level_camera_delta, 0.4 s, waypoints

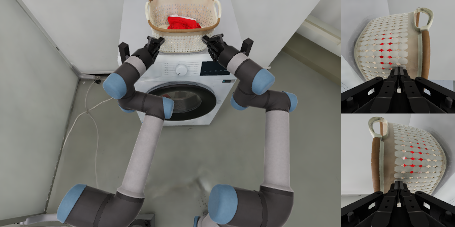R 144 508 553, -57 12 81, 12 99 -6, 1. L -42 513 550, 50 12 86, 10 -99 8, 1. Camera 1468, 0 91 41, 100 0 0

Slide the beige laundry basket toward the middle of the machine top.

R501504530499500500499 L499500528500500500499
